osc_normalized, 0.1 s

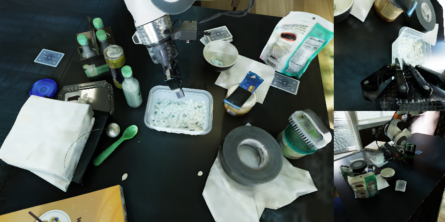R 660 -10 53, 51 36 -78, 86 -11 50, 9. Camera 999 -49 594, -46 0 -89, 0 100 0

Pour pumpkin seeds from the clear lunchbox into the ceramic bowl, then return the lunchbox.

[0.000, 0.000, 0.000, 0.000, 0.000, 0.000, 0.00]
